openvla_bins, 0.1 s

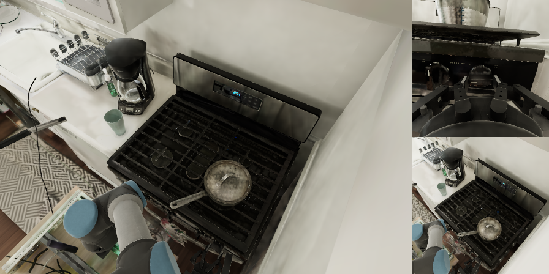R 36 483 1012, 53 -65 55, 85 38 -38, 46. Camera 1036, 1 -58 -82

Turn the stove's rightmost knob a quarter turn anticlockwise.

128 128 128 127 130 127 129
